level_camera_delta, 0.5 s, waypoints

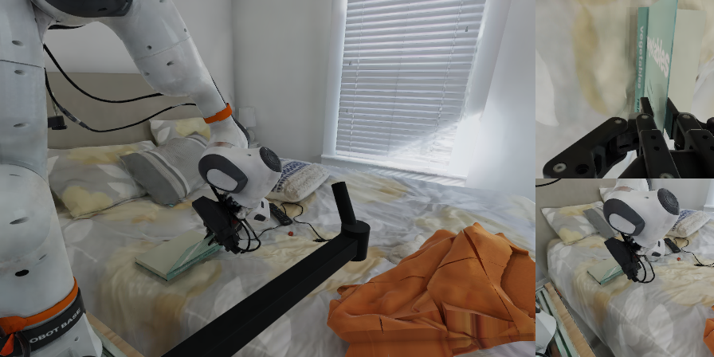R -167 436 731, -51 79 33, -65 -61 46, 16. Camera 585, 0 32 95, 100 0 0

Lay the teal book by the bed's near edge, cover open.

R533518480501498501517
